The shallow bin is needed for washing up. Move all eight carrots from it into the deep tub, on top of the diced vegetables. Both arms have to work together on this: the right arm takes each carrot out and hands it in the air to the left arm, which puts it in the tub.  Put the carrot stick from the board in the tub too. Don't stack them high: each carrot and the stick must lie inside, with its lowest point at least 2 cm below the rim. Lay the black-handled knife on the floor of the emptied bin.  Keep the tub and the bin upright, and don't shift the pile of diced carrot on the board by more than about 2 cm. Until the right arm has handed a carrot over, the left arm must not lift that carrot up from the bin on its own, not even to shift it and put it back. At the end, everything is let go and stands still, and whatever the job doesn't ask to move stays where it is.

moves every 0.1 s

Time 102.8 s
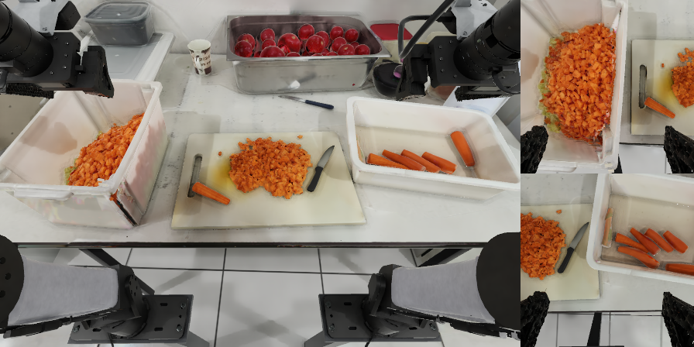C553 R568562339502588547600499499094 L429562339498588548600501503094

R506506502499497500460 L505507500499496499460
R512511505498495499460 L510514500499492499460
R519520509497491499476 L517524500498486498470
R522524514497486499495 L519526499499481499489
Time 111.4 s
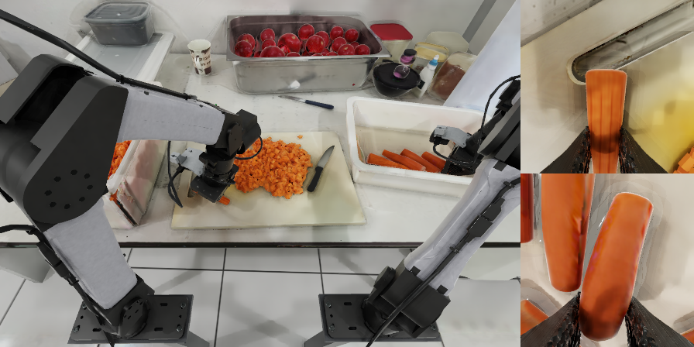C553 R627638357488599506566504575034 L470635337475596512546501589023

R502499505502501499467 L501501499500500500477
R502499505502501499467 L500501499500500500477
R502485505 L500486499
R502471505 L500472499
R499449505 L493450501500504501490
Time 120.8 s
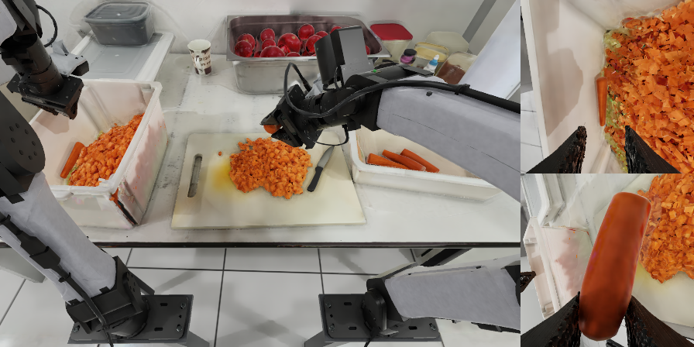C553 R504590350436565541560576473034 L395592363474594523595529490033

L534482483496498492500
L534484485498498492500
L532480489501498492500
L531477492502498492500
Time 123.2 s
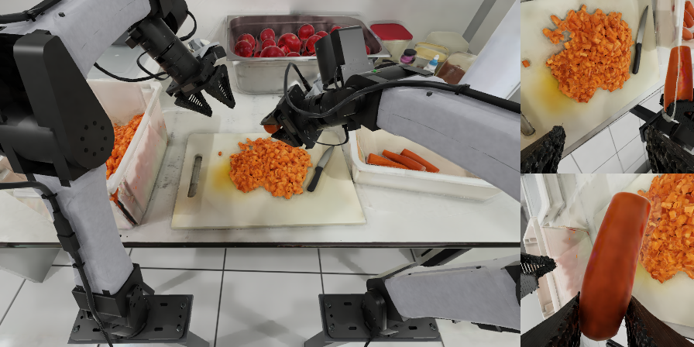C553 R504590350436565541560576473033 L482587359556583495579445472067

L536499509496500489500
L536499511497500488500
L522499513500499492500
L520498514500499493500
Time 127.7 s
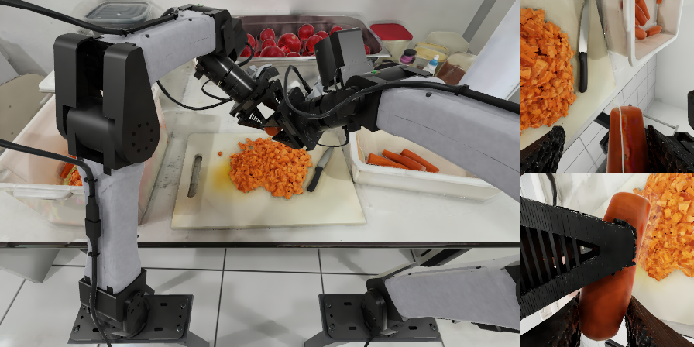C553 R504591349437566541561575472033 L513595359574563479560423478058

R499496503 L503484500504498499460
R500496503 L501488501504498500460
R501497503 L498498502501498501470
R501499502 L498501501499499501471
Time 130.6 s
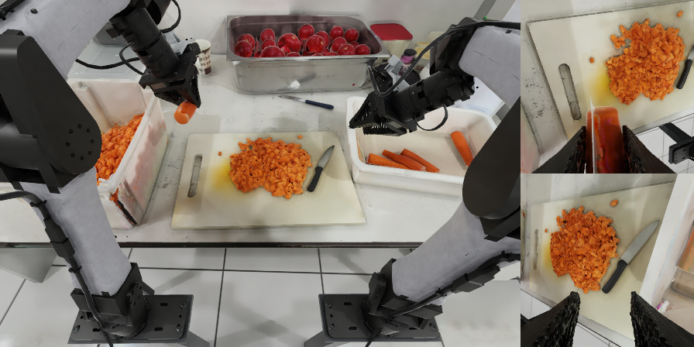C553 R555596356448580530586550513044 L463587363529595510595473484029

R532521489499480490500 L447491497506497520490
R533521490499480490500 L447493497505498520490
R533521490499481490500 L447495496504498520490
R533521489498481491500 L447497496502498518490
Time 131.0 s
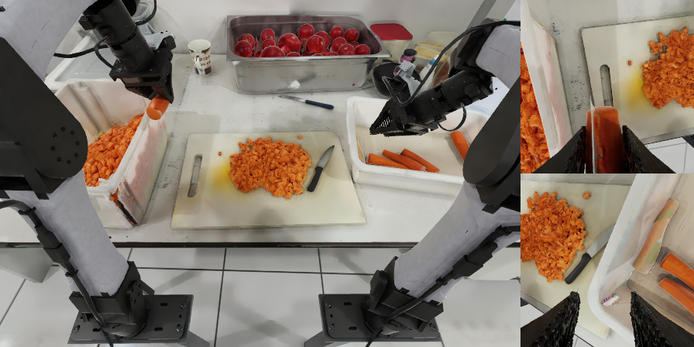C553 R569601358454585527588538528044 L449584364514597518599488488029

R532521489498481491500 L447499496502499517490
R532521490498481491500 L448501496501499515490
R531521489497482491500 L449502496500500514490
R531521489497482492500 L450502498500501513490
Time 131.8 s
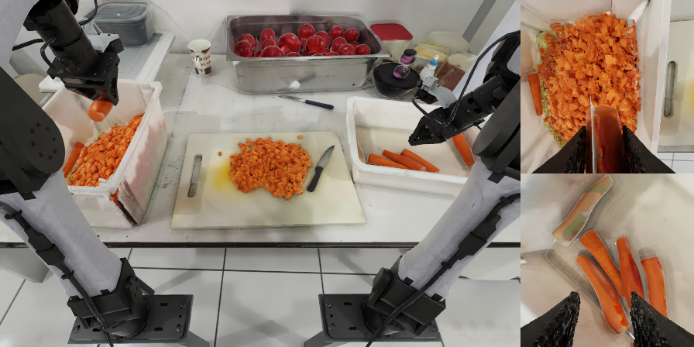C553 R596611361469592523583514555044 L420584362495598519600507494029

R530522491496482493500 L449503505501501513490
R531522492497483493500 L449504507501501513490
R531523491497483493500 L448506509501501512490
R531523492497483493500 L448512510501501512490
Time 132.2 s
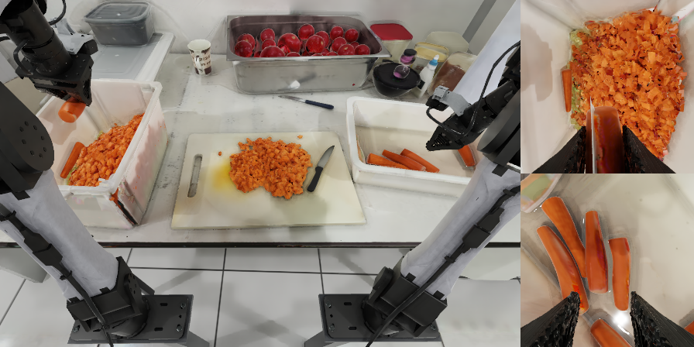C553 R609615362476595522575504566044 L407583361487597521599514497029

R532523495498483492500 L449518511500501511490
R519519495497486495500 L462519512499502509490
R506514493496490498500 L470529511498502507490
R496510493496494501500 L474534510497502506490
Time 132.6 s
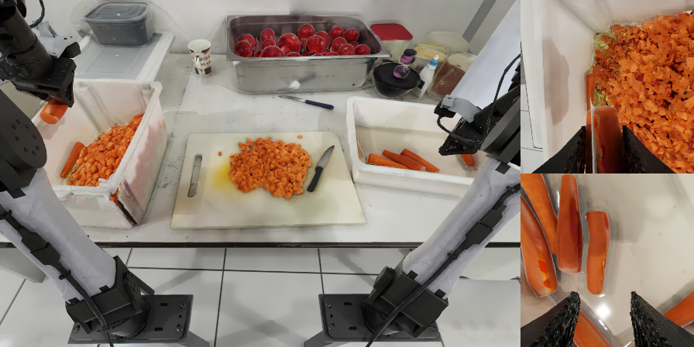C553 R618619362482596521568497573044 L397586362482596523598519498029

R493509493496496502500 L474535508497502506490
R492509494496497503500 L477525508498501506490
R492509493495498503500 L479523509499501506490
R493509493495499503500 L482523509499501505490
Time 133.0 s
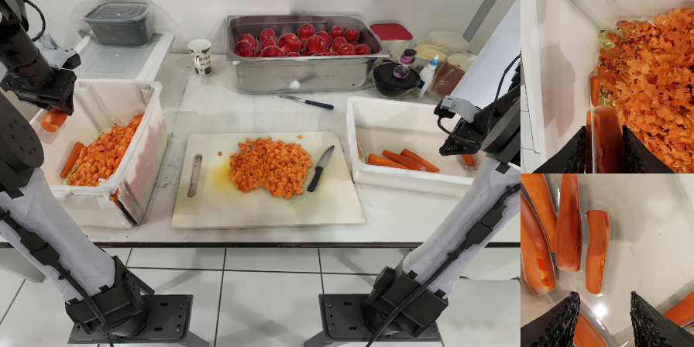C553 R618619362482596521566497575044 L394591363480595523598521497029

R493508493495499503500 L483525507498501504490
R493506493496499503500 L483523506498501504490
R494503494497500503500 L484521506498501504490
R495501495498500502500 L485522506498501504490
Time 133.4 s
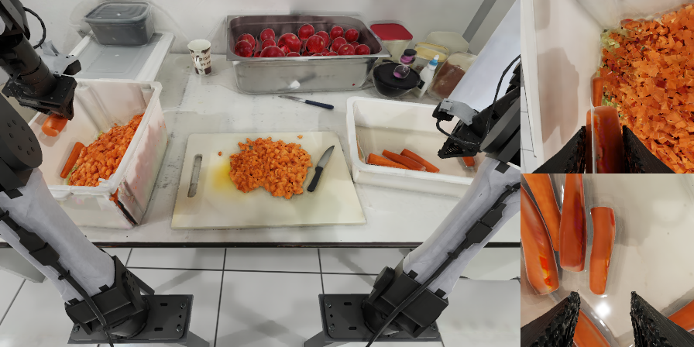C553 R618620361480596518566499575044 L392594363480595524598521497029

R496501497 L486522505497501504490
R497501498 L486522505497500504490
R497501499 L487519504497500503490
R498501499 L487518504497500503490
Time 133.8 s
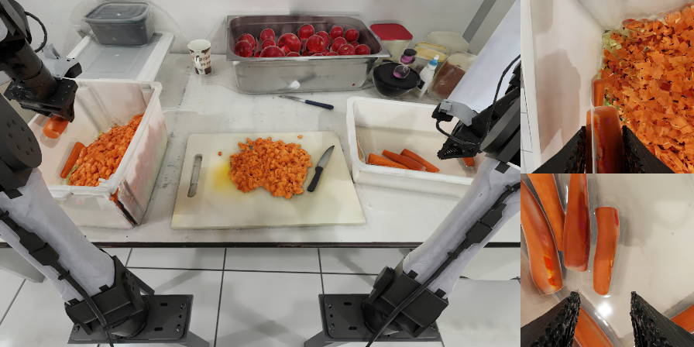C553 R617621360479596517566501575044 L391596363479595525598522497029

L488517503497500503490
L489517503497501503490
L490517503496501503490
L490516503497501503490
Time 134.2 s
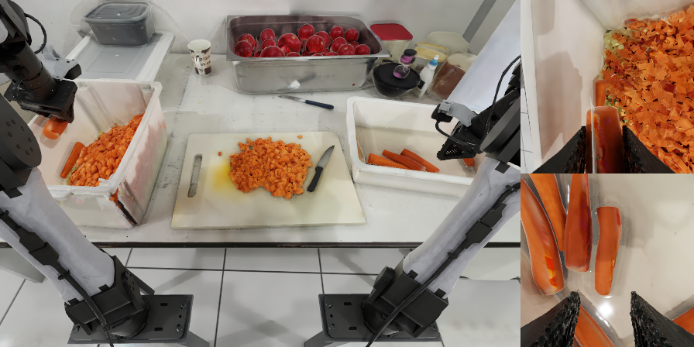C553 R617621360479596517566501575044 L390597364479595524597523497029

L491514503497500503490
L494509501498500502490
L496503501
hold
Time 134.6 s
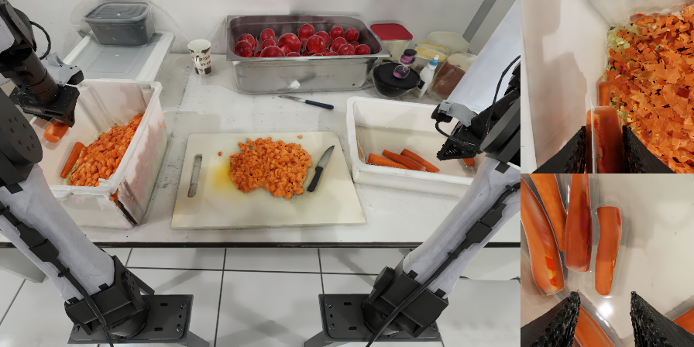C553 R617621360479596517566501575044 L388600364477595522597524496029

hold
hold
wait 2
R500507499500506500500 L501511499
R499515497500513500500 L501523499
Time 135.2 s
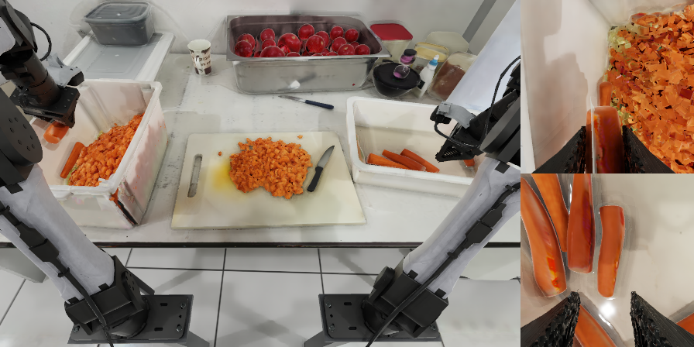C553 R615624358477596514568505574044 L388603364477595521597524496029

R501512499501512499500 L501529500
R507498507505509496500 L499526502
R512494513508505493500 L497517506504500502490
R511501512508503494500 L497511507504500502490
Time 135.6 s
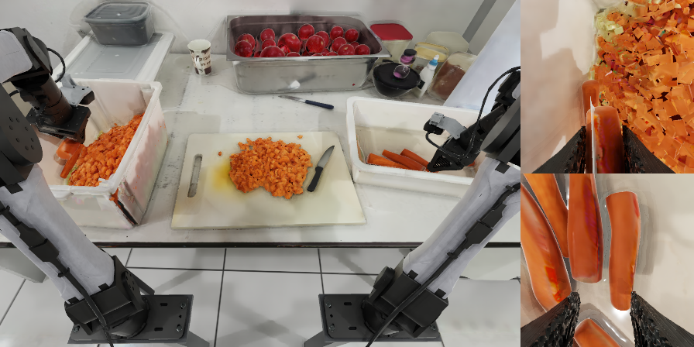C553 R614630356476596513573509568044 L389613362478596519597523495029

R509506510507502495500 L497506507504500502490
R510502510506502495500 L497501506503500502490
R510501511506502495500 L498504504
R508502509506502496500 L499506503
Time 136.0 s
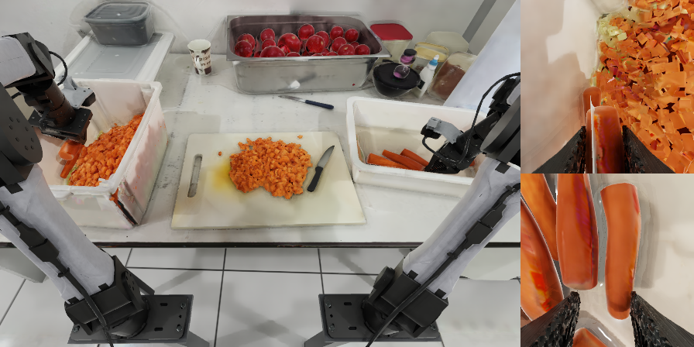C553 R614633357478596515573506568044 L388614364477595522597525496029

R507504508505501496500 L500509501
R508501508505501496500 L501508500
R508500510505501496500 L502506499
R508501509504501497500 L503504498
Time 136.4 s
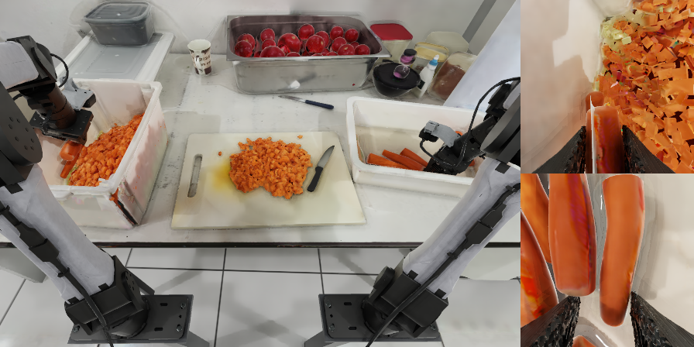C553 R614635357479596516573505568044 L388615364475594523596526496029

R507503508504501497500 L504504498
R506506507504501497500 L504504498
R506506507503501498500 L503504498
R506502508503501498500 L503504498
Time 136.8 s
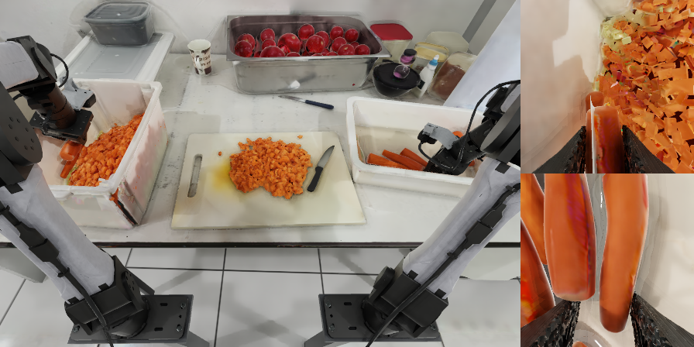C553 R614637357479596516573505568044 L388615364475594523596526496029

R507500508504501498500 L503504498
R507500508504501498500 L503504498
R507500508503501498500 L503504498
R506500508503501498500 L503504498
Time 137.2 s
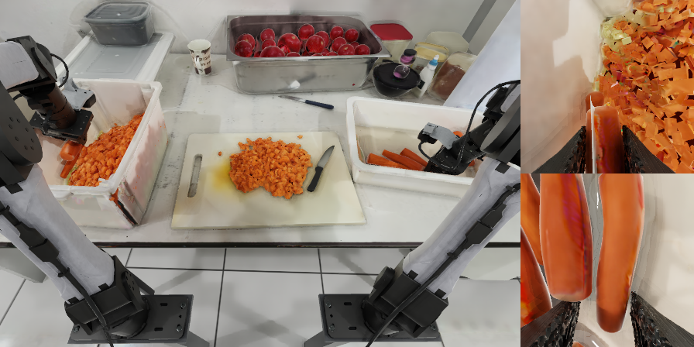C553 R615637357480596517573504568044 L388615365475594523596526497029

R506500507503501498500 L503503498
R505500506 L503503498
R503500504 L503503498
R502500502 L503502498
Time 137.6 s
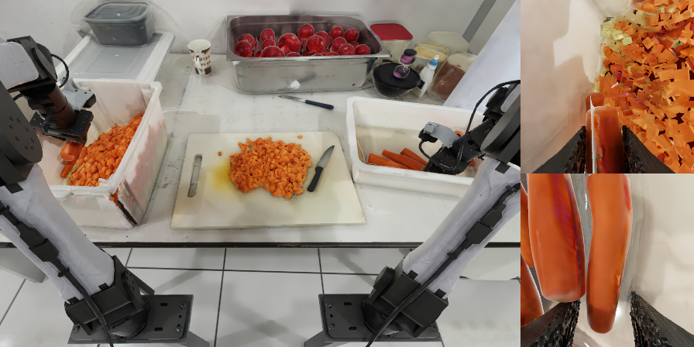C553 R616637359481596519574501567044 L387616365475594523596527497029

L502502498
L502502498
L502502498
L502502498
L502502498
L502502498
L502501498
L501502498
L501502498
L501501498
L502501498
L502501498
R499499501500500500460 L501501498499500499514
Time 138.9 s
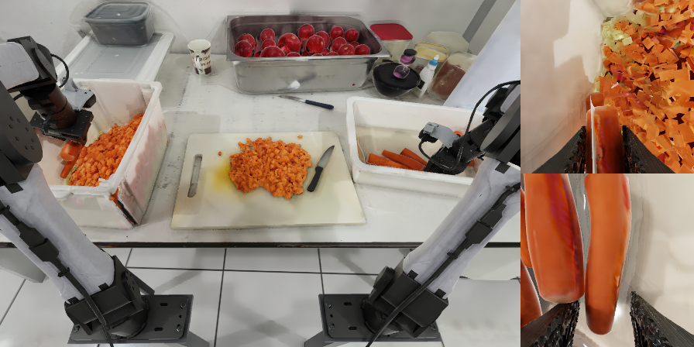C553 R616637359481596519574501567033 L387616365475594523596527497029

R500499501500500500460 L501501498499500499512
R500499500500500500478 L502501498499500499510
R500499500500500500478 L506502497
R500499500500500500478 L506502497
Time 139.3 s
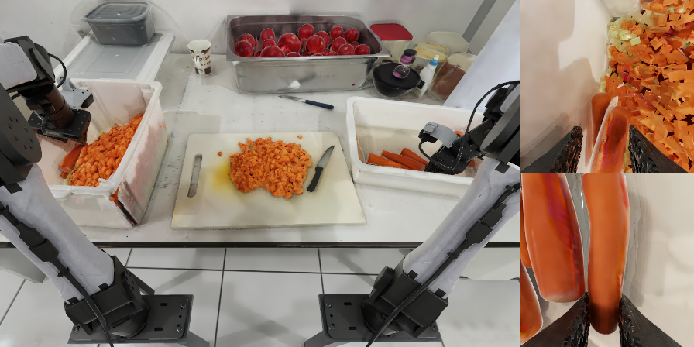C553 R616637359481596519574501567023 L386615365474594524596528498040

L505502497
R500485500 L507489497
R500471500 L508475497
R496450498499501501490 L510452497
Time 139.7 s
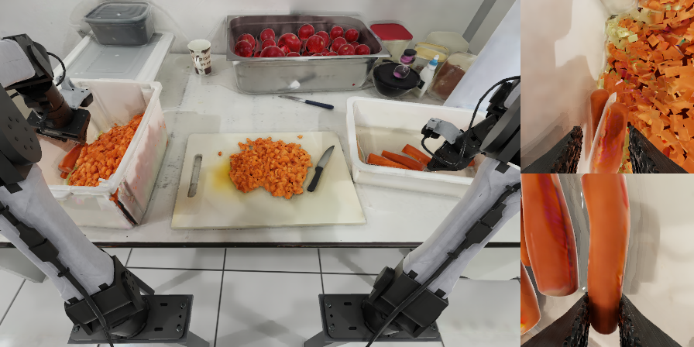C553 R617635360482596520574499567023 L386614364475594522596527497040

R490436494498502503490 L510433499
R476441489497504506490 L511428506504500500500
R465451486497506508490 L510431510507499501500
R461463485497506508490 L510448507507499500500
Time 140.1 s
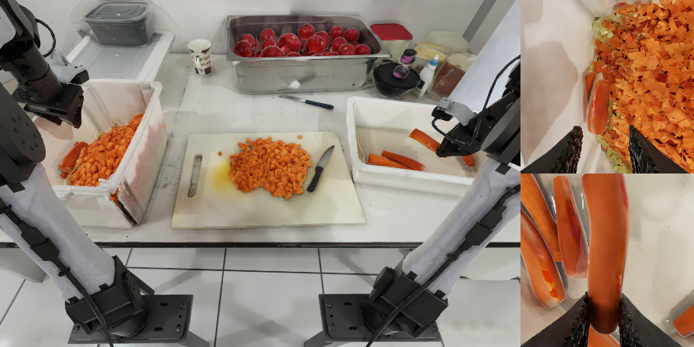C553 R616621361481596520577502564023 L393599362481597517598520492040

R455471487497508510490 L518462507507499498500
R450478487497510511490 L524470509508499496500
R446480485497512512490 L530472512509500495500
R446479487497513512490 L532469516512500494500
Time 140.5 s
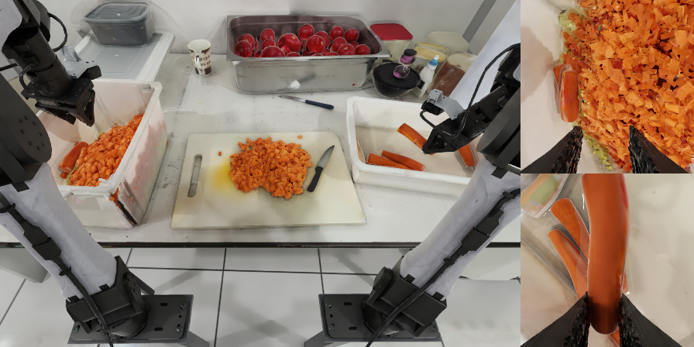C553 R602616359473594519582512556023 L405595359493599511599508488040

R447477489499514512490 L533467517514500494500
R449477490499514512490 L533466516515499493500
R449479490499514512490 L534464516516499493500
R450479493500514511490 L535462516516499493500
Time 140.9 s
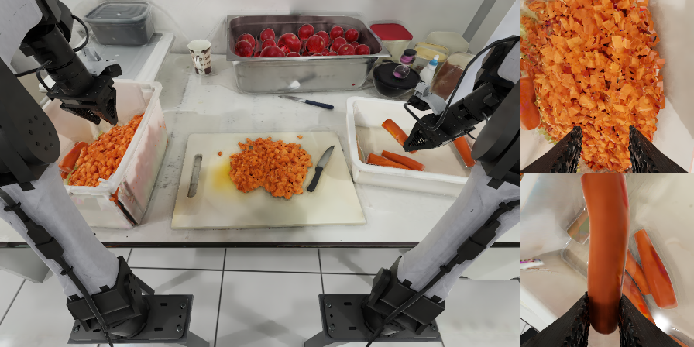C553 R589612357466592520586521546023 L416595359505599509599497486040

R450480493500515511490 L536461515516499493500
R452480495501515511490 L537459514517499493500
R453480496501515511490 L537459514517499492500
R454481496502515511490 L537460514517499492500
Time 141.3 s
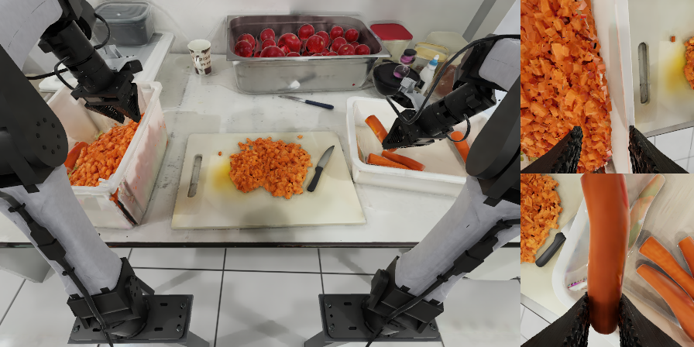C553 R573608354459588522589533532023 L432593359518598508597484483040

R454481496502515511490 L538463514516499491500
R454481496502515511490 L539465514515499490500
R455480498502515511490 L539467513514500490500
R455481498502515511490 L540469513513500489500
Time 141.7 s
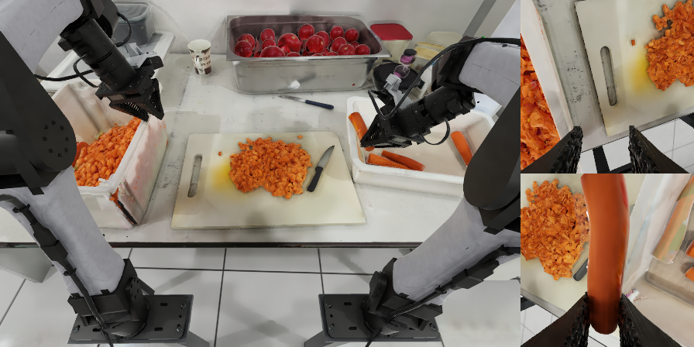C553 R558605352453585526588543519023 L445592359529595506594472481040

R455482498502515511490 L540471512513499489500
R455482498502515511490 L541473513512499488500
R456482499503515511490 L541475513511499488500
R457482500503516511490 L542475515511500487500
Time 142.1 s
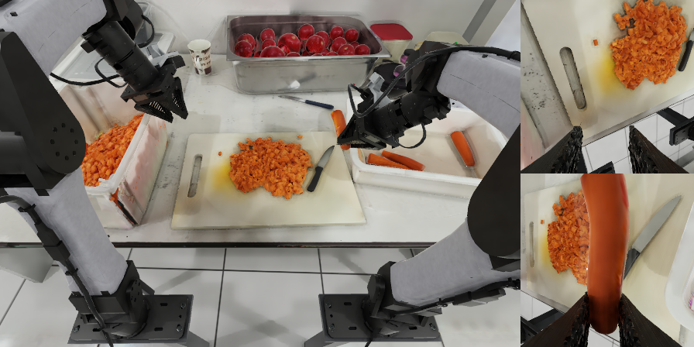C553 R544602350449581530586551506023 L459591357540591502590461480040

R458482501503516512490 L542478516511500487528
R459481502504516512490 L543480517510500486528
R459481503504516512490 L544483519510500486514
R459480503504517511490 L544484522511500485500
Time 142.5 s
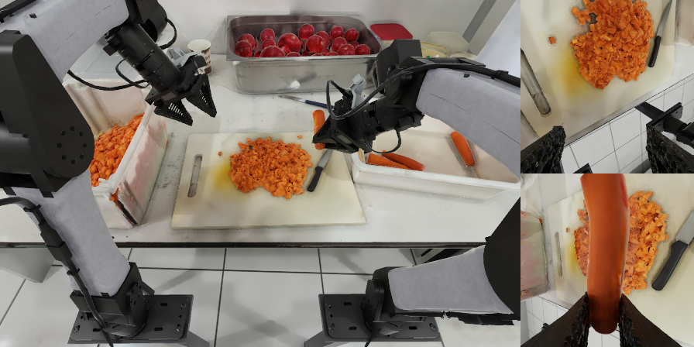C553 R529599348444576534579561494023 L472589355551586496584449480067

R461480505505517511490 L545487524510500485500
R463480506505519510490 L546489525510500484500
R466481508505520510490 L547489526510500484500
R466480509506520509490 L547487525510500483500
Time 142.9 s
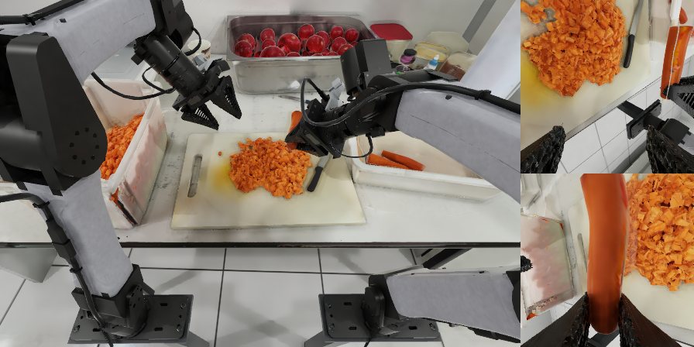C553 R516596346441572537572567483023 L484590354560580491578440481067

R480482512508517507490 L534485526512499487500
R483481513508516506490 L532485525512499487500
R485480513509516506490 L530485525512498488500
R482480511509515506490 L531485524511499487500
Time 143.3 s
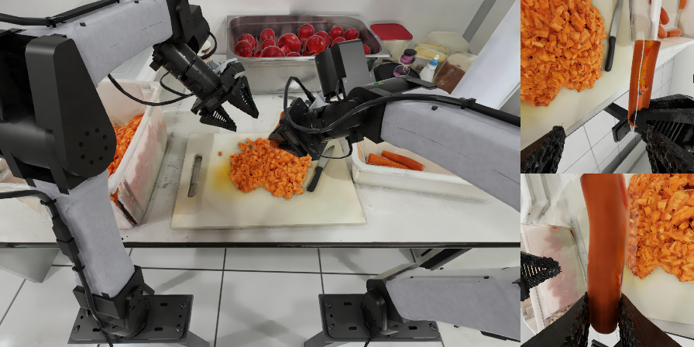C553 R506595345442570541565571473023 L495591354567573488571432483067

R487481510510512505490 L525485524512499489500
R498483513510510504490 L522485525513499490500
R504484513511508502490 L520484524513499491500
R505485511511506501490 L520484523513499491500
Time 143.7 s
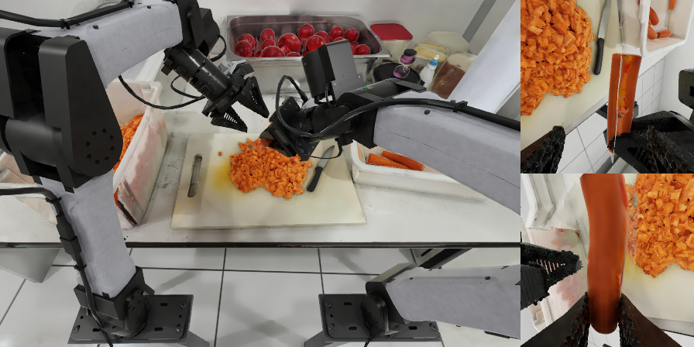C553 R503594346442569544562572469023 L500591354570570486568428484067

R505486510511505501490 L520485523513500491500
R504486509511504501490 L518485523513499491500
R502486509510503501490 L517485523513499491500
R500488508508502501490 L517484522513499491500
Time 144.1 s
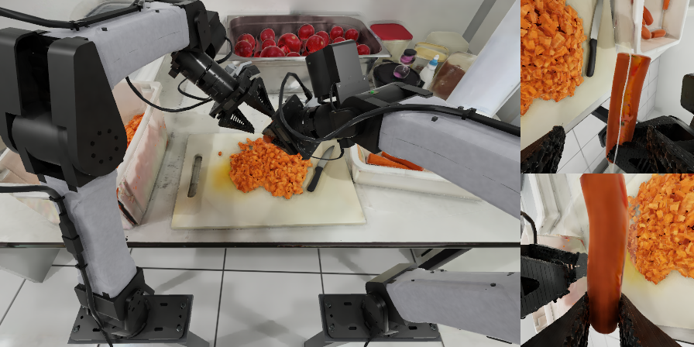C553 R504592347444566550561574471023 L503591354573567485565426485067

R499493506505501501490 L517484522513500492500
R499497503 L514484522514500492500
L511484522514499493500
L509482522514499494500
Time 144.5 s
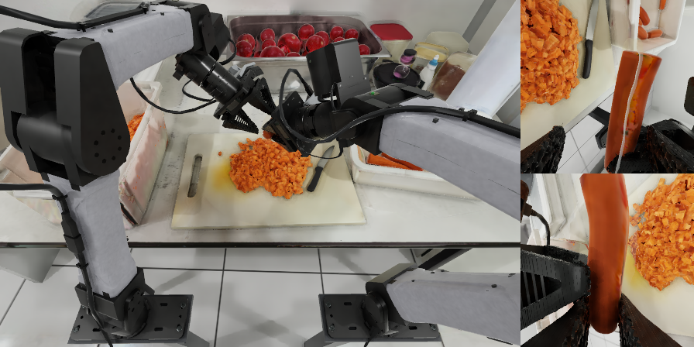C553 R504590348444564553560575473023 L505592354574566484564425486067

L508482522514499494500
L508482521514499494500
L508482521514499494500
L507483520514499494500
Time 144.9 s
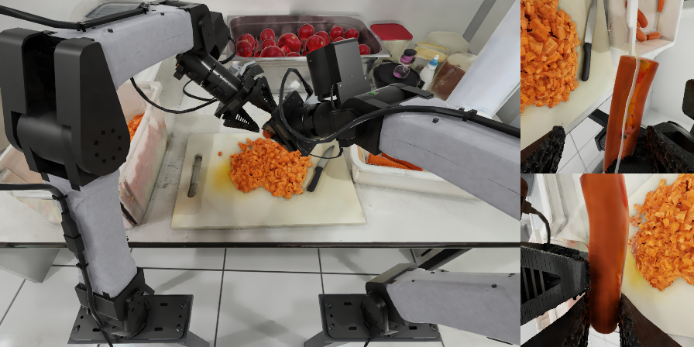C553 R504590348444564553560575473023 L505591355575565486563424485067

L506484518513500495500
L505485515512500496500
L504486512510500497500
L502489508507500498500
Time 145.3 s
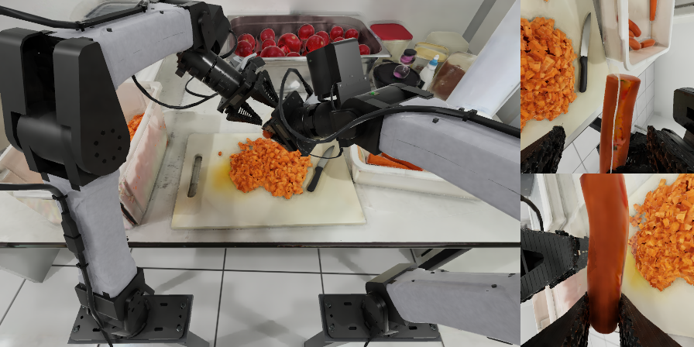C553 R504590348444564553560575473023 L507589359577563491561423479067

L501492504504500499500
L500494501
L499496499
L499497498
L499497498
L499497498
L499497498
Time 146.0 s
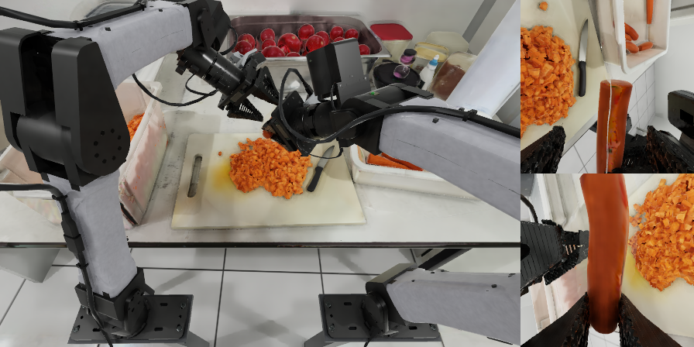C553 R504590348444564553560575473023 L507588360577563492560423477067

L499498498
hold
hold
L500502499
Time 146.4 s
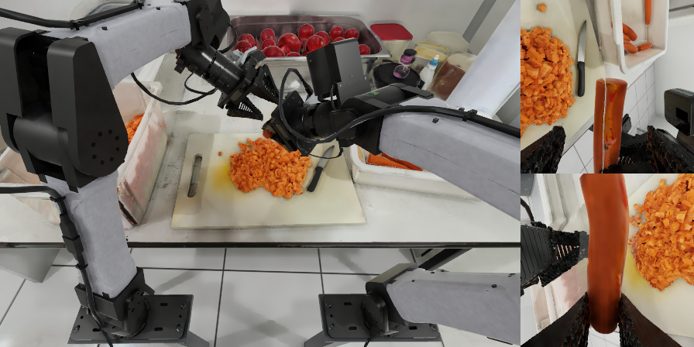C553 R504590348444564553560575473023 L507587360577563493560424476067

L500502499
L500502499
L500502499
L499502499
L500502499
L500502499
L510509495
L520516491
L518515493
L510511499
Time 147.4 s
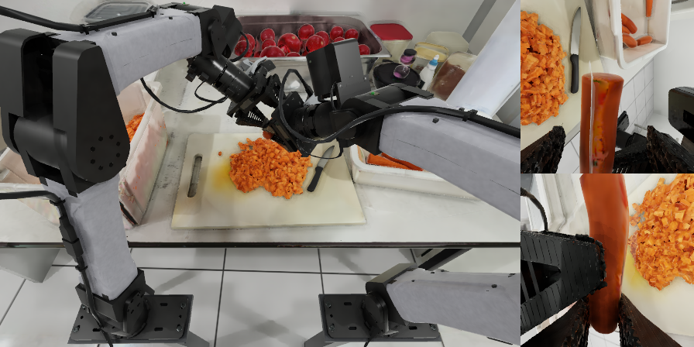C553 R504591348444564553560575473023 L512590356577563489560423478067

L501505507504498500500
L498505506503498500500
L498505505503498501460
L498505505502499501460
